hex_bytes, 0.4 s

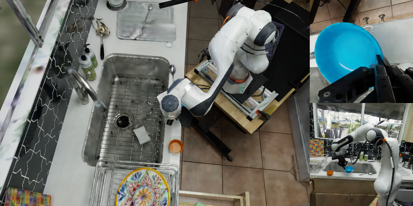R 98 1175 536, 10 95 29, -30 31 -90, 4. Camera 1492, 0 89 46, 100 0 0

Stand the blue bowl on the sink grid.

5B176F848800800800FFF
